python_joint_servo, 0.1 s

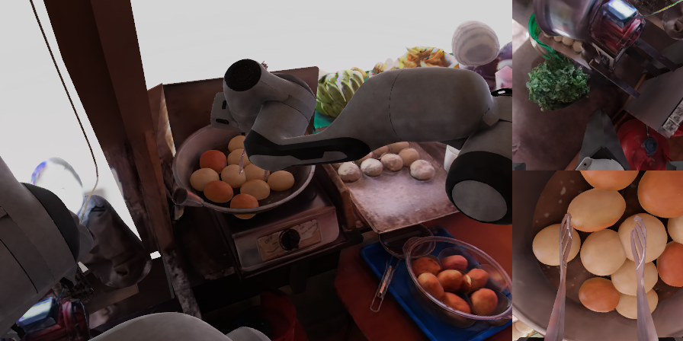R joints 52 26 -15 -91 -26 129 -58, 600 106 322, 47 -19 -86, 40 92 1, 56. L joints 32 -59 15 -153 13 95 35, 154 512 408, 0 -1 -100, 75 -66 0, 78. Camera -242 279 983, 72 -15 -67, -20 -98 0
right.servo_j([0.908, 0.457, -0.265, -1.590, -0.452, 2.248, -1.006])
right.gripper.move(0.056)
left.servo_j([0.556, -1.031, 0.263, -2.676, 0.224, 1.653, 0.605])
left.gripper.move(0.078)

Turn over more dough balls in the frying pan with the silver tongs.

right.servo_j([0.919, 0.428, -0.272, -1.651, -0.512, 2.297, -0.999])
right.gripper.move(0.055)
